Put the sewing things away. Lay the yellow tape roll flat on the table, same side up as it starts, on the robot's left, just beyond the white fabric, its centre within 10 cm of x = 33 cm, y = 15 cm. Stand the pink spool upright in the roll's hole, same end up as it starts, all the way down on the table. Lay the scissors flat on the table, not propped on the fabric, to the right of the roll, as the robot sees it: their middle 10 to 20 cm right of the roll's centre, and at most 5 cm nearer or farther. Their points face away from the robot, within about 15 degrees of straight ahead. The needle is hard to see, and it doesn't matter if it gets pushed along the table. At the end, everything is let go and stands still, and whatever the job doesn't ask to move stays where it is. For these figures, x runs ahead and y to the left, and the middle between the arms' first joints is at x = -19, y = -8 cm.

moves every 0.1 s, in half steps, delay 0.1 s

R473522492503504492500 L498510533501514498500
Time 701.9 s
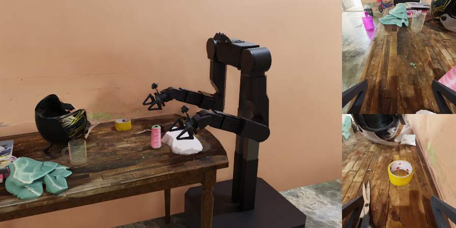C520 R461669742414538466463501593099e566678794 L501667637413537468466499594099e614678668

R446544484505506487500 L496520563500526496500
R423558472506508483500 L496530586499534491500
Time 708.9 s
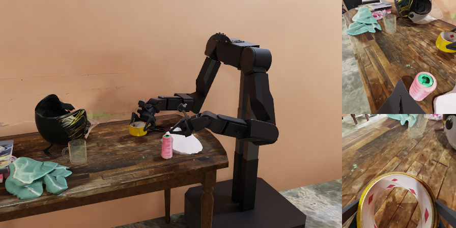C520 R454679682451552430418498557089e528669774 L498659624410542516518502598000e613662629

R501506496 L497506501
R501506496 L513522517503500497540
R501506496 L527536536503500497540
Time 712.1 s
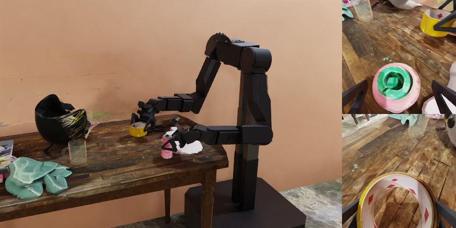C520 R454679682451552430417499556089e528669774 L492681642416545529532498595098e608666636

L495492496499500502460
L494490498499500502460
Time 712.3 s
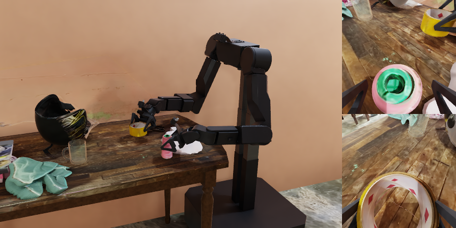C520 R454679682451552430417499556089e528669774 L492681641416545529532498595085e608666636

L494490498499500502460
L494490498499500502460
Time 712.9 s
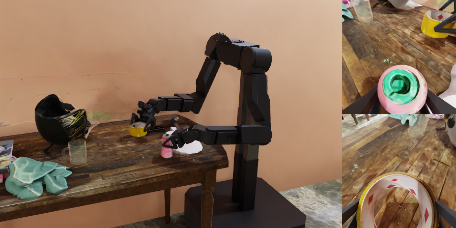C520 R454679682451552430417499556089e528669774 L491680641415544529532499595048e607666635

L501472498
L501448498
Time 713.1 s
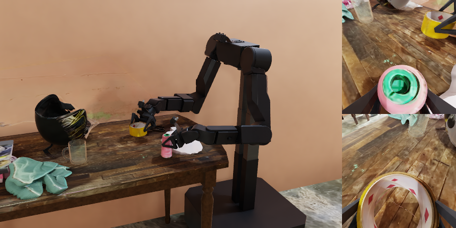C520 R454679682451552430417499556089e528669774 L491681641416546529532498595048e607666635

L504424482
L510416461497500508490
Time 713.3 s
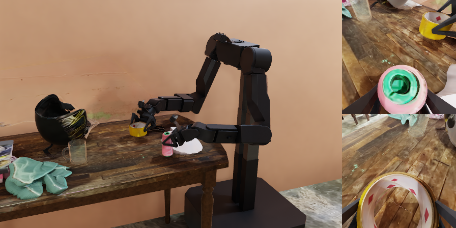C520 R454679682451552430417499556089e528669774 L491675643416545532533496594048e607665634

L517442442494498504490
L520464441495498502490
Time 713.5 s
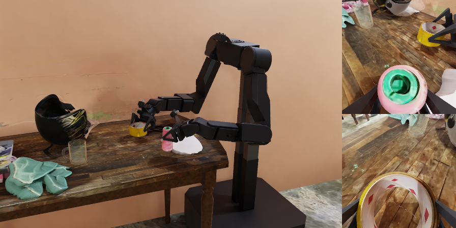C520 R454679682451552430417499556089e528669774 L492669637416544531533497594048e607664632

L512484466
L506494477
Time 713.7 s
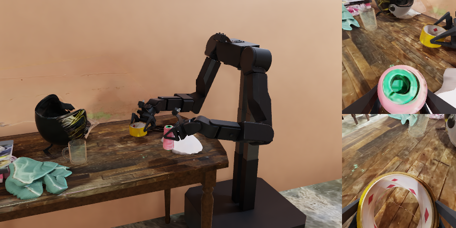C520 R454679682451552430417499556089e528669774 L494667635416544531533498594048e608662630

L502498488
L502498488
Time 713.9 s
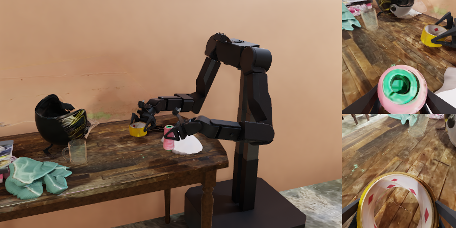C520 R454679682451552430417499556089e528669774 L494667635416544531533498594048e608662629

L502498488
L502498488
L502498488
L503496491
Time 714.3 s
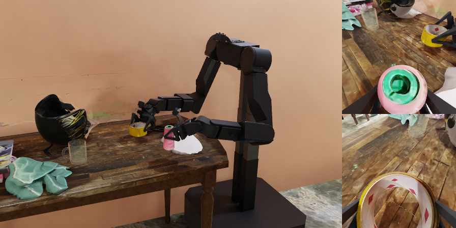C520 R454679682451552430417499556089e528669774 L494667634416544530533498594048e608662629

L502498494
hold
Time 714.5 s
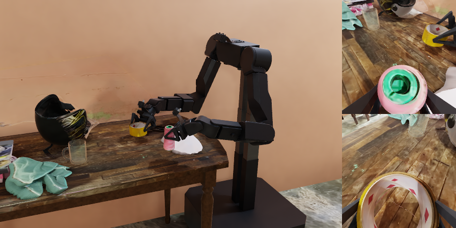C520 R454679682451552430417499556089e528669774 L494667633415544530533498595048e609662629

hold
hold
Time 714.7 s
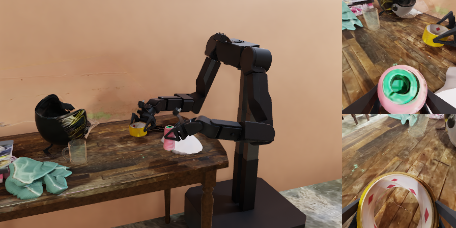C520 R454679682451552430417499556089e528669774 L494667633415544530533498595048e609662629

R518502468502488501490 L511496476500490500490
R534502438502476501490 L520490452500480500490
R549502407500466500490 L526490446498478499490
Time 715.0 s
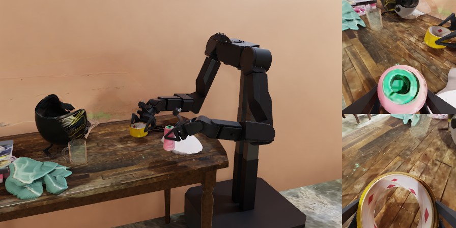C520 R457680678456552427414498550089e526668772 L495665628413544524525498597048e610662629

R559504394500464500490 L525492460498482499490
R559510394503464499490 L514496484497490501490
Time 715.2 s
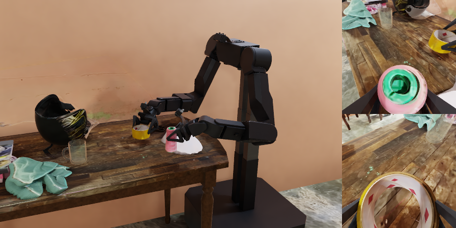C520 R462679667466551421408498539089e523666768 L497665623412544517518498598048e612662629

R560514394503462497490 L508498501
R555522399503462497490e449452443 L505502510
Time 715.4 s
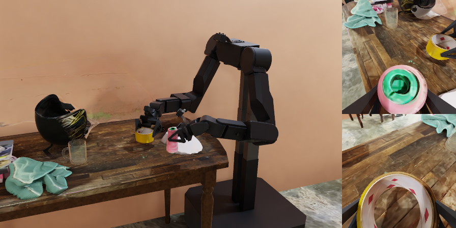C520 R468679656477552417403498525089e519663762 L498664622412544516517499599048e613662629

R551530402503464497490e446444438 L505502510
R536550426509476499490 L503502510
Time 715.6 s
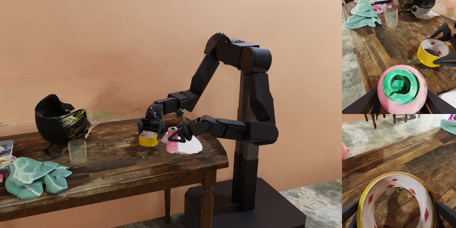C520 R473680646489551415401498512089e514658756 L498664622412544516517499599048e613662630

R528560442507486498490 L504502508
R521562467505494498490 L502502507
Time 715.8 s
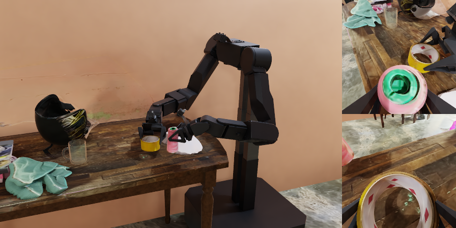C520 R476683639493551414400499507089e512654751 L498664622412544516517499599048e613662630

R509558486507498498490 L502502507
R500534500e489488494 L500502504
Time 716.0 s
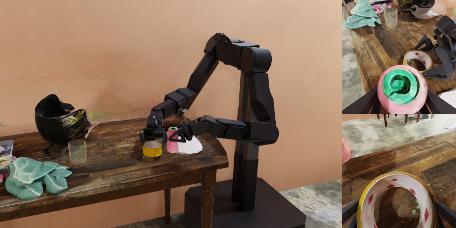C520 R477689637494552415400500506089e511653748 L498665622412544516517499599048e614662630

R499514502e490490498
hold
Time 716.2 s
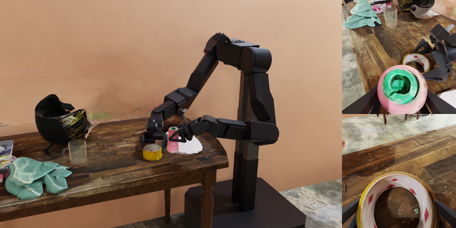C520 R478690637495553415400500506089e511652747 L498665622412544516517499599048e614662630

R499504504
R499504504
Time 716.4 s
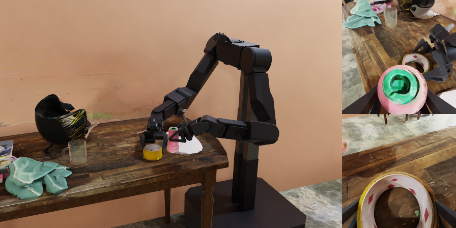C520 R478690637495553415400499506089e510651747 L498665623412544516517499599048e614662630

R499504504
R499502504
R499502504
R499502504
hold
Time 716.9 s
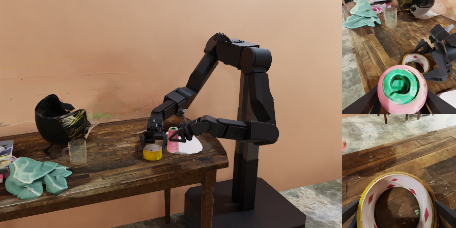C520 R477691637495553415400499506089e510651747 L498665623412544516517499599048e614662630

hold
hold
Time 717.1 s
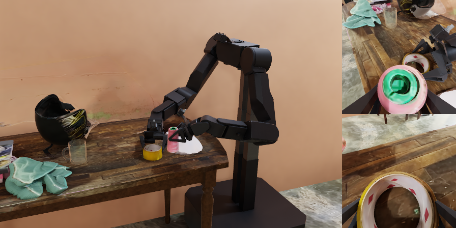C520 R477691637495553416400499506089e510651748 L498665623412544516517499598048e614662630

R502500501500500500514
R503500499500500500511
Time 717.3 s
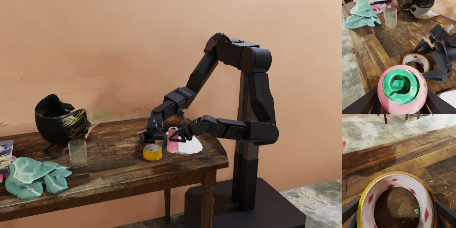C520 R477691637495553416400499506089e510651748 L498665623412544516517499598048e614662630

R501498498500500500510
hold
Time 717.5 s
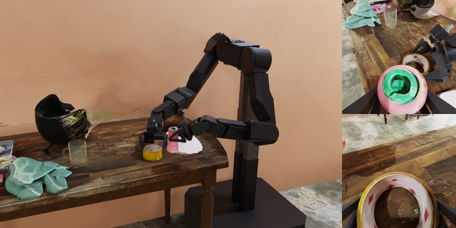C520 R477691637494553416400499506098e510651748 L498665623412544516517499598048e614662630

hold
hold
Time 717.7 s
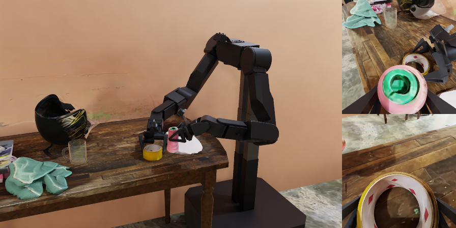C520 R477691637494553416400499506098e510652748 L498665623412544516517499598048e614662630

hold
R502476518
R505452538
R501432556496510499500 L473498520
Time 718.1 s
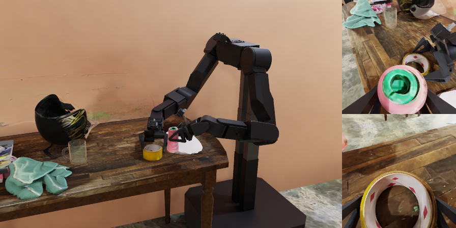C520 R478687640495556417400498505098e511654751 L498665623412544516517499598048e613662630

R495432564496520499500 L448498543
R499438561496526499500e532540559 L422492567
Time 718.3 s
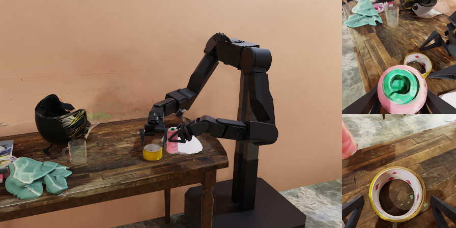C520 R477682647489558419401499512098e514658757 L494666625412545514516500599048e610664632

R498448557499530497500e532534546 L417492569
R496464563504530500461 L422502561
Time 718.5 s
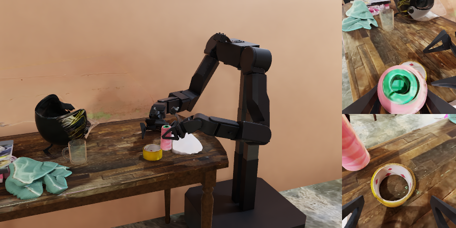C520 R476677653480559421403500524098e517661762 L486664633411543515517500599048e602666635

R501476560503530499461 L426514556
R495484564503532499475 L444526541
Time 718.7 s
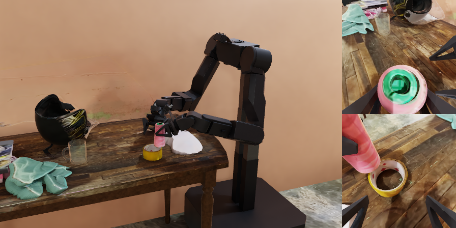C520 R476676659473561425406499534064e520664765 L479665638411544515517500599048e596667638

R486488572503534497495 L458528527
R488492566503532497500 L481522506
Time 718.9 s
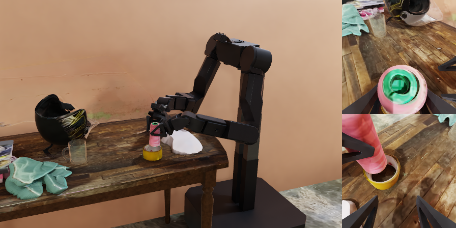C520 R475675666464563431411499546058e525667767 L475667642411543516517500598048e592668640

R489494558503528499500 L490510498
R496496533501514498500e508506518 L495500496
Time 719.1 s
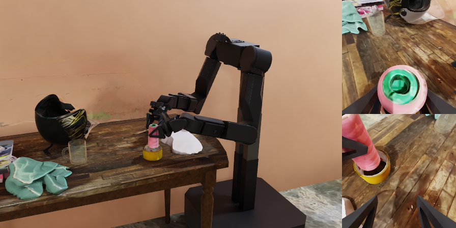C520 R474674671458564436416498554058e527669769 L475668642412544516517499598048e592668641

R496498516e495498513 L495500496
R495502507 L495500496
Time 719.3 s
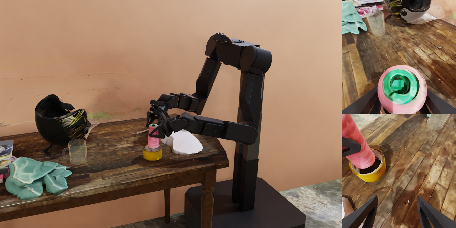C520 R474674673456564437417499556058e528669770 L475668642411544516517499599048e592668641

L495500496
L497500497
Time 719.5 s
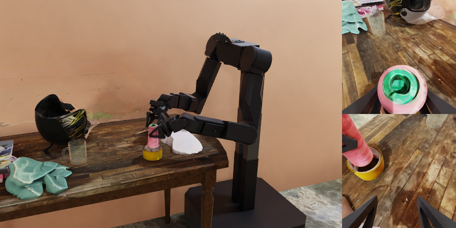C520 R473675674456564437417499556058e528669771 L474668642411544516517499599048e591668640

hold
hold
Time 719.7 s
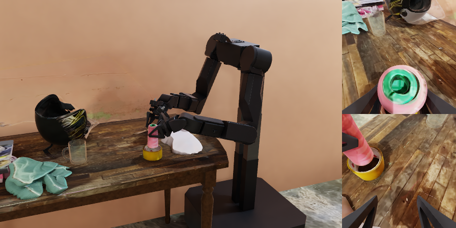C520 R474675674457564437417499556058e528669771 L474668642412544516517499599048e591668640

hold
hold
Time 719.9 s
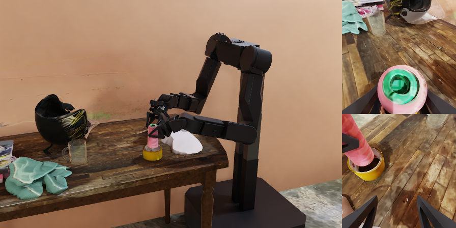C520 R473674673456564437417499556058e528669770 L474668642412544516517499599048e591668640

hold
hold
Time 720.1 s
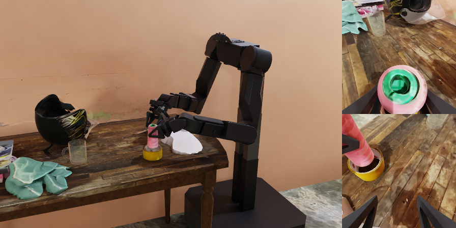C520 R473674673456564437417499556058e528669770 L474668642412544516517499599048e591668640

hold
R496506518501506498500e509506505
R480516565505516493500e531516520
R466530626509528486500e559528541
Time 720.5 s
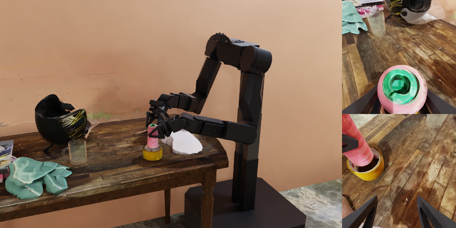C520 R473675676456566439419499558058e530670772 L474668642412544516517499599048e591668640

R460544683513542483500e585536557
R469550706516544485500e590532563
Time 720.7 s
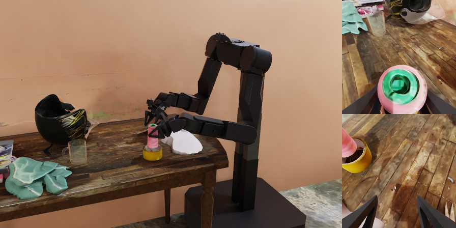C520 R469679693453572449427501568058e536673776 L474668642412544516517499599048e591668640

R481540689516540487500e579524557
R490522631509528493500e554514537
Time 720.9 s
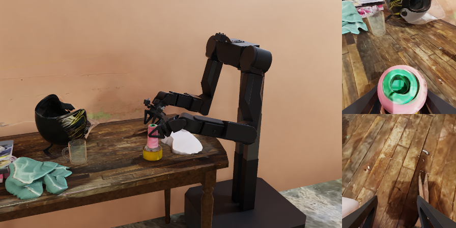C520 R467685712452578460437501578058e543675781 L474668642412544516517499599048e591668640

R496504558503512499500e526506516
R501498522
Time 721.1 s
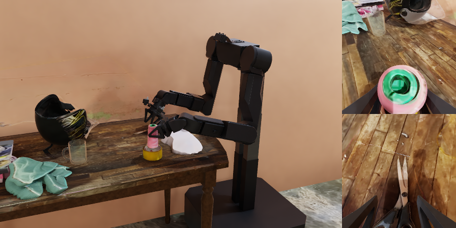C520 R466685718451579463441501581058e546676783 L474668642412544516517499599048e591668640

R501500513
R500500513
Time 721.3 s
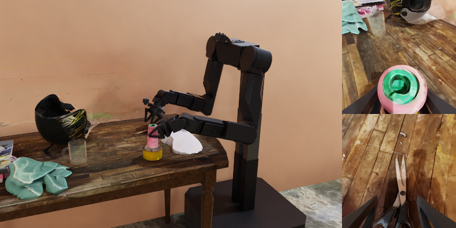C520 R466685718451579463441501580058e546676783 L474668642412544516517499599048e591668640

R500502513
R500502513
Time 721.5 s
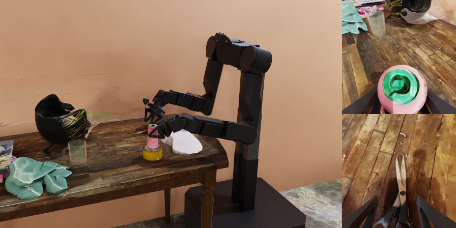C520 R466685718451579463441501581058e547676783 L474668642412544516517499599048e591668640

R500502511
R502504507
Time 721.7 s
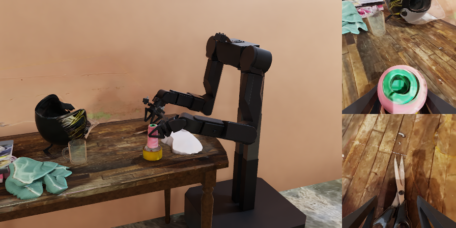C520 R466685719451579463441501581058e547676783 L474668642412544516517499599048e591668640

R500502504
hold
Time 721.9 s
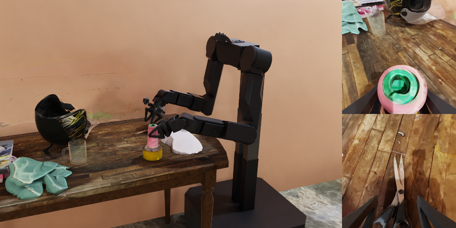C520 R466685719451579464441501581058e547676783 L474668642412544516517499599048e591668640

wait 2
R497514501 L500520500
R497530503 L500538500
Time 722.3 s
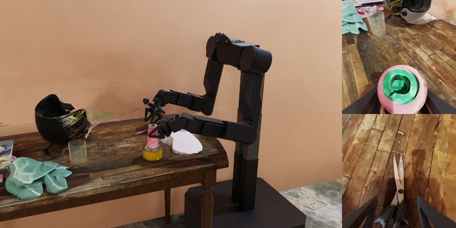C520 R466685719450578463441500581058e548677783 L474668642411543516517499599048e591668640

R499546504 L502558501
R500560506504500495500 L506564502
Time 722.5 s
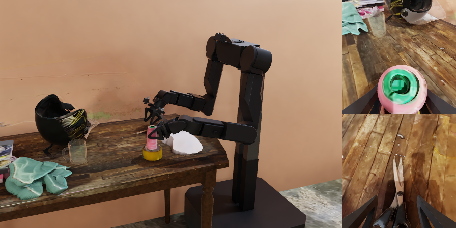C520 R465687719448577463441500581058e548677784 L473672641410542515517500599048e591668640

R501556503504500495500 L509564505502500494490
R501548503504500495500 L509556505502500494490
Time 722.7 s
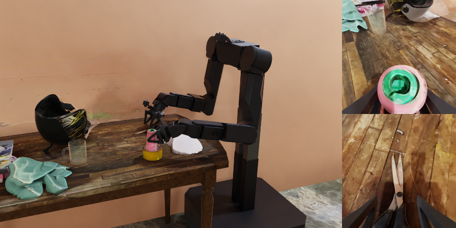C520 R465691719448577463442499581058e549677784 L473677641411543515517500599048e592668641

R503538499502500494500 L507538505
R503534499502500494500 L506526507
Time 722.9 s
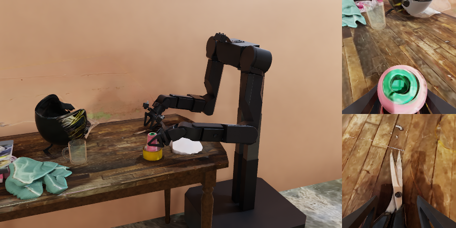C520 R465693719448577463442500581058e549677785 L473680641411544515517500599048e592668641

R503530499 L506518507
R504530500 L505514508
